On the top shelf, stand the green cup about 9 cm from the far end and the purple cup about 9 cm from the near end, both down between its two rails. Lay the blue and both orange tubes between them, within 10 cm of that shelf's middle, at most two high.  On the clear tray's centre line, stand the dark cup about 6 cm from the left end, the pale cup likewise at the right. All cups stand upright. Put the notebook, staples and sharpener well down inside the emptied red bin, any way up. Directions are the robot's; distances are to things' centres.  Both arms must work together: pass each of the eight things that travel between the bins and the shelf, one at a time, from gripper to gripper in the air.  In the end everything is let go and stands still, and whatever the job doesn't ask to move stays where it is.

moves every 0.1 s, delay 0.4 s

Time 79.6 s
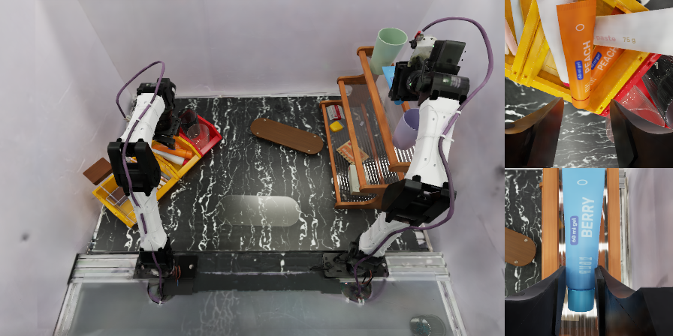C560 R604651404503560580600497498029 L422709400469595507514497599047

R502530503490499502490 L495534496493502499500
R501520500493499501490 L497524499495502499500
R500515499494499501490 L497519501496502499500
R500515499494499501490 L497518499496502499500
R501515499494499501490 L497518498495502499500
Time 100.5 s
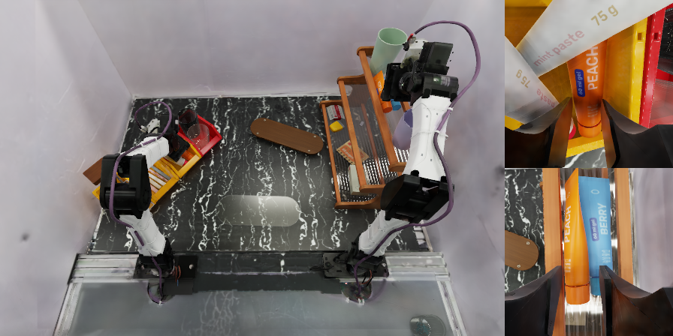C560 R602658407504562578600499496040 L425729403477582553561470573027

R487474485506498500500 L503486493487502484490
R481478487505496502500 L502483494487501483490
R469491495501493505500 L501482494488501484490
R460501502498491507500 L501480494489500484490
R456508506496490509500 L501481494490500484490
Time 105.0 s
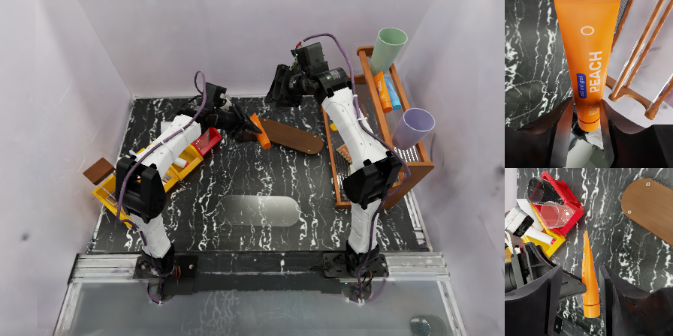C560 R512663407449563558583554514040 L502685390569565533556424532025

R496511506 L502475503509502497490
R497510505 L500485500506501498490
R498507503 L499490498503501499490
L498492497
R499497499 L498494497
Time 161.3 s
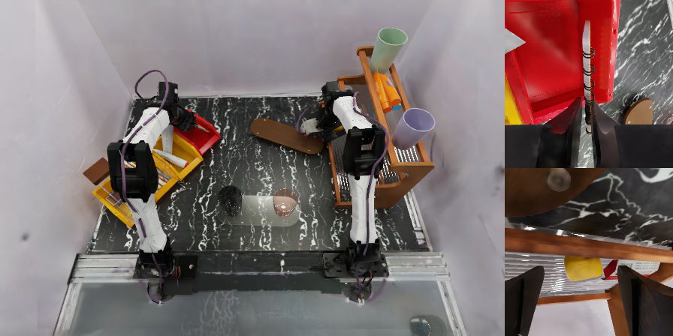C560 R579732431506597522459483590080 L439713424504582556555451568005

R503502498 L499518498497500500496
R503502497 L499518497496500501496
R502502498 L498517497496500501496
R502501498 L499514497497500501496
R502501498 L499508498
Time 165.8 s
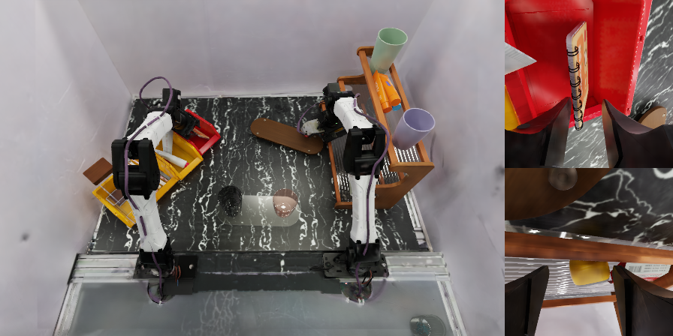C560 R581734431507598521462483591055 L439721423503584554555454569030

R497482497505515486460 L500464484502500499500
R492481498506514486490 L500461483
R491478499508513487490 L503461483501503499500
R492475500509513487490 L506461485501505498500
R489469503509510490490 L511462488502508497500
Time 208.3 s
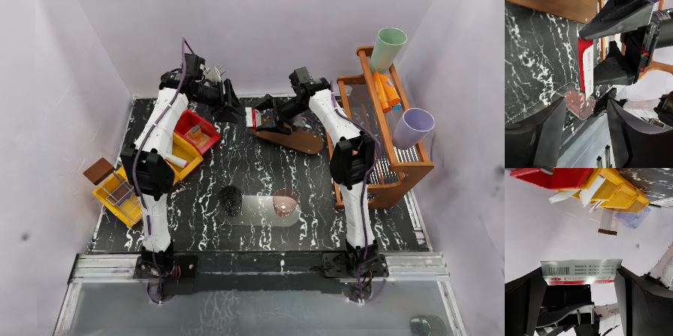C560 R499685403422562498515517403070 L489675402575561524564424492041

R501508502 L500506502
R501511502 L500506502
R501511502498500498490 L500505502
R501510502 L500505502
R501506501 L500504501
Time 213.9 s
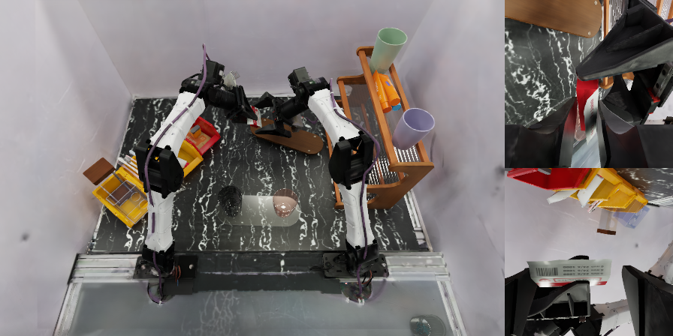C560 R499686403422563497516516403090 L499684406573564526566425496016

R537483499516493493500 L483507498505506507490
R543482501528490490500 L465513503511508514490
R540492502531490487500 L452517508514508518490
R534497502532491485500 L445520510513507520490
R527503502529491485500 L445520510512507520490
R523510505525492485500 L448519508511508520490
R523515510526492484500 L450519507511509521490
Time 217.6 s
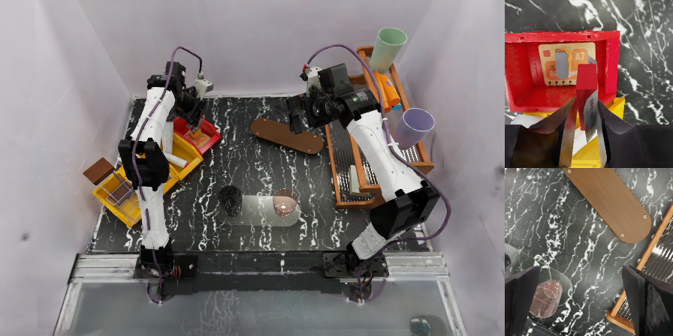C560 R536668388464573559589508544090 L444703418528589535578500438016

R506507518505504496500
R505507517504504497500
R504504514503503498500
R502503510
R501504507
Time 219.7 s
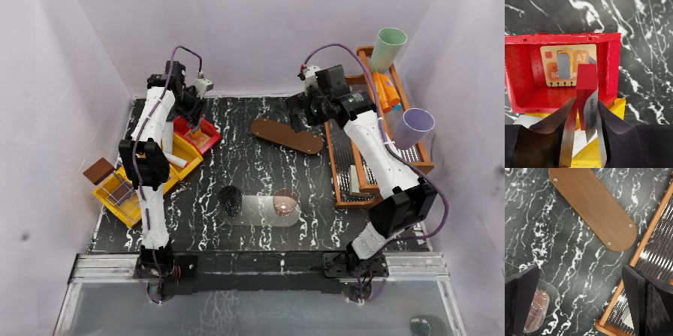C560 R538670393469571564590500543090 L444703419528589536578500438016

L501530508507500499490
L501520509509500499490
L501514507508500499490
L500511503506500499490
L500500503506500499490
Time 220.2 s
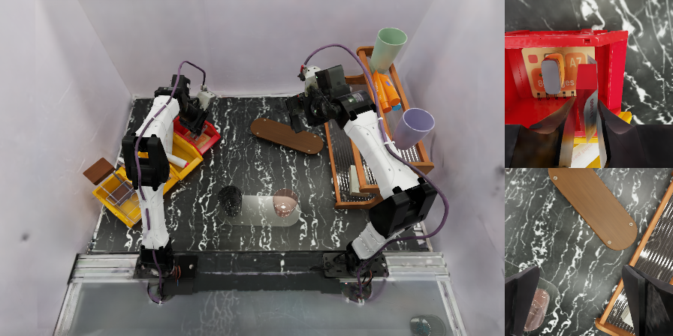C560 R538670393470571563590500543090 L444719418528591531578497438016

L501494504506500499490
L500489504505500499490
L500488503505500499490
L500489501504500499490
L500489501504499499490
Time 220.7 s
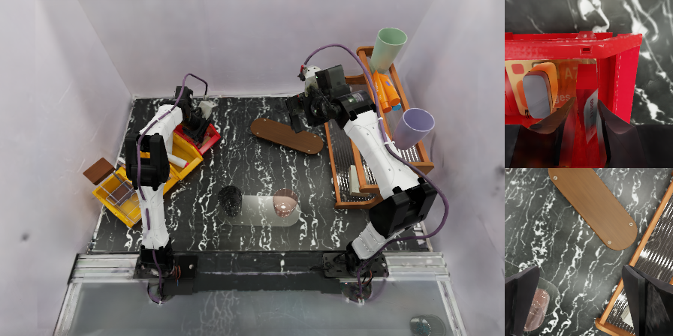C560 R538670393470571563590500543090 L444729418528590532578498438016

L500489501504500499490
L500489501503500500490
L500491502
L500497501
hold
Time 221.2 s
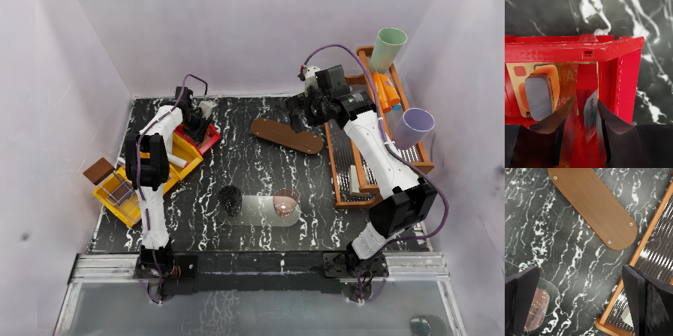C560 R538670393470571563590500543090 L444729418528590533578499438016

L500503500
L500503500
L500503500
L500502500
L500502500
L500502500
L500502500
L500502500
L500502500
L500502500
L500502500
L500503499
L500504499
L500504498
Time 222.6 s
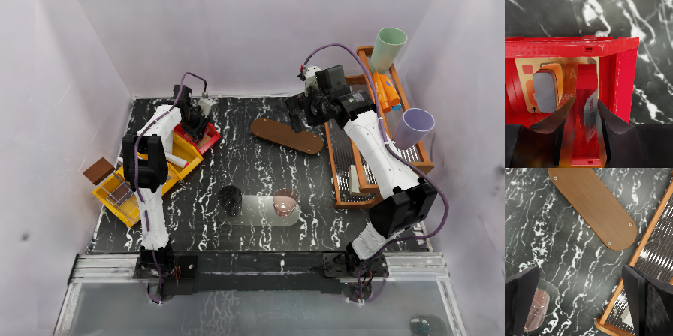C560 R538670393470571563590500543090 L444726419529589537578501438016

L500504498
L500504499
L499503499
L499502499
L499501499500500500514
L500500499500500500513
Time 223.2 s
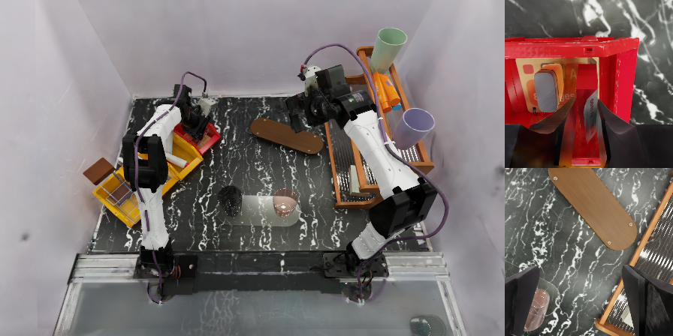C560 R538670393470571563590500543090 L444726419529589536578500438016

L500500499500500500512
hold
hold
hold
hold
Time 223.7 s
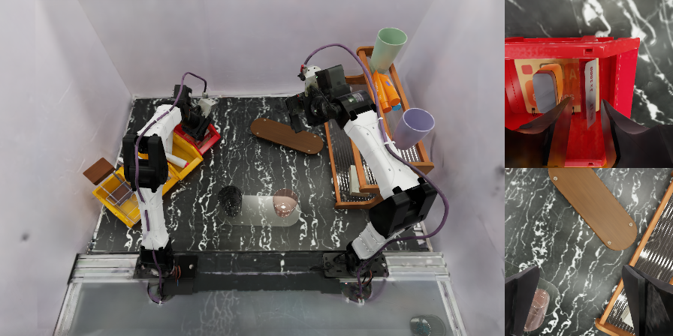C560 R538670393470571563590500543090 L444726419529589536578500438028

L498487493498500500500
L496473487497500500500
L493456486498498500500
L492438491503496499500
L489430494508491499506
L486429494512486498506
L483436490513482497510
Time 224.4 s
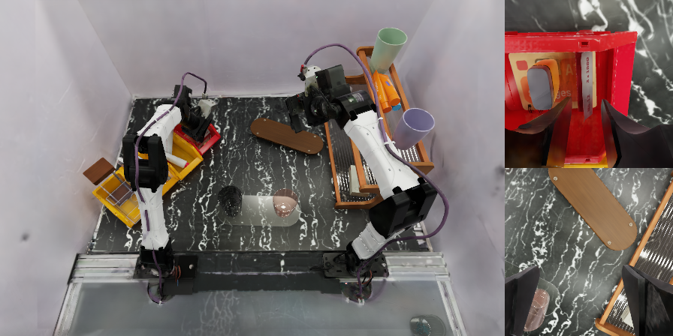C560 R538670393470571563590500543090 L444726416528590533578498438028

L482445487512480497506
L481455485511479496509
L482458488512479496505
L481458489513479495509
L481457490515479495506
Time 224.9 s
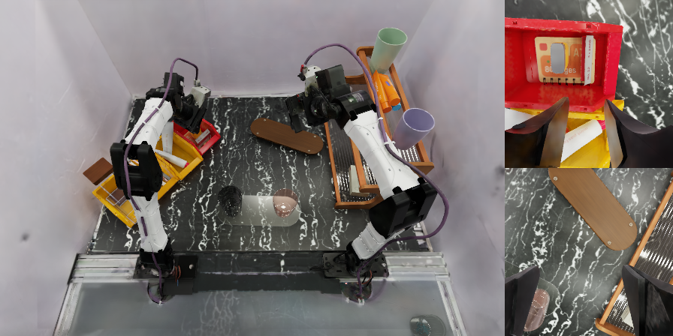C560 R538670393470571563590500543090 L442706413527586543583502444037

L481455491516480494509
L481455491517480494505
L482456491518480493506
L482457490518481493500
L484463491516484494500
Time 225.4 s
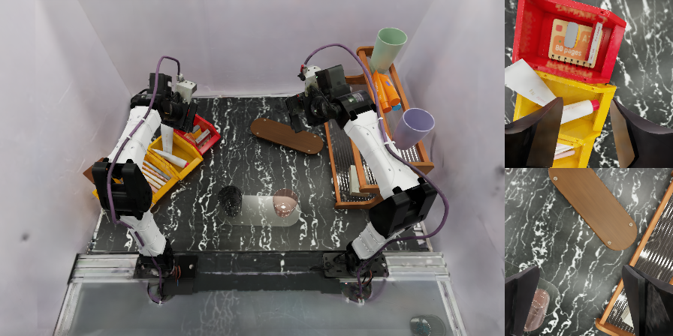C560 R538670393470571563590500543090 L438693406520580557593503462049

L485466493515486495500
L488477498511490497500
L490486502507492498500
L491491505505494498500
L492494505504495499500
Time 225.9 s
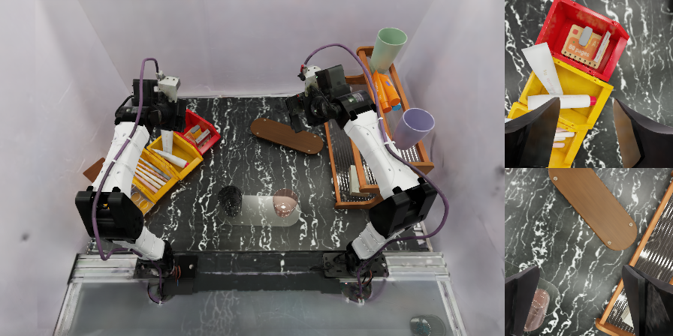C560 R538670393470571563590500543090 L434679400514568572598502479054

L492494505504496499500
L493494505504496499500
L493494504504496499500
L496495503503497500500
L498495501
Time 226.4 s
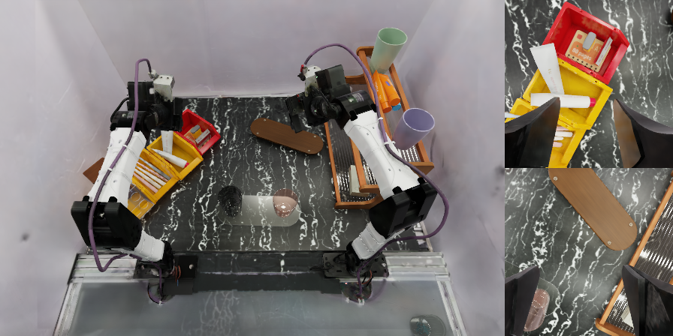C560 R538670393470571563590500543090 L433676398512565575599501484054

L500496500
L501497499
hold
hold
hold
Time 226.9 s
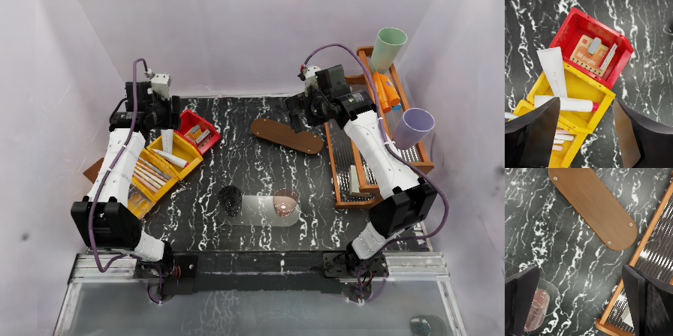C560 R538670393470571563590500543090 L431675400509562578599500488054

hold
hold
hold
hold
hold
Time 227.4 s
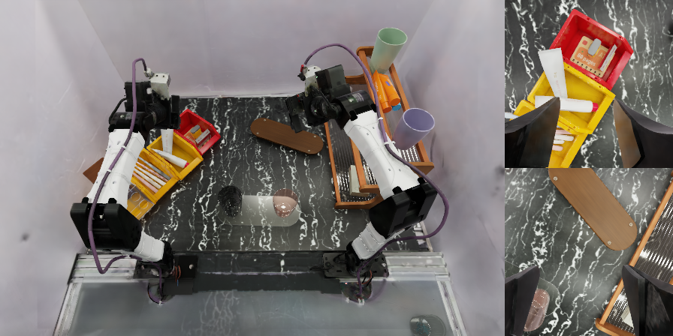C560 R538670393470571564590500543090 L431675400509562578599500488054

hold
hold
hold
hold
hold
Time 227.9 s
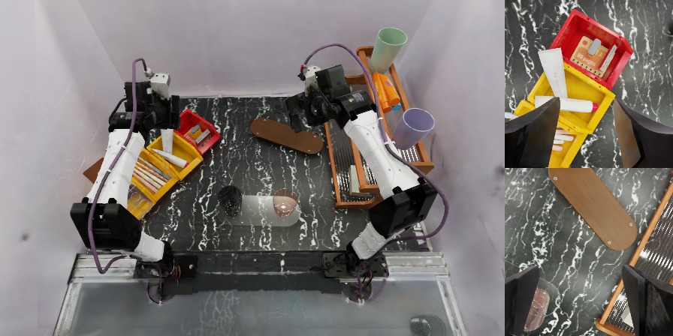C560 R538670393470571564590500543090 L431675400509562578599500488054

hold
hold
hold
hold
hold
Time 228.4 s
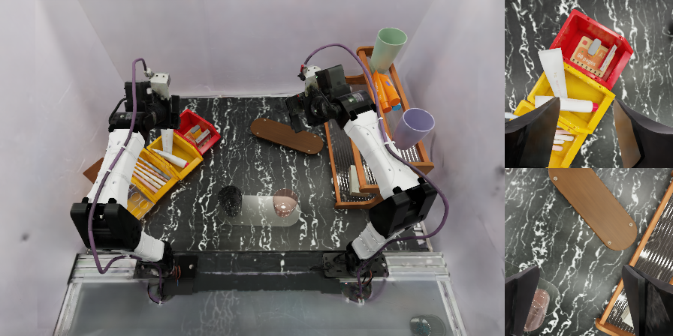C560 R538670393470571564590500543090 L431675400509562578599500488054

done
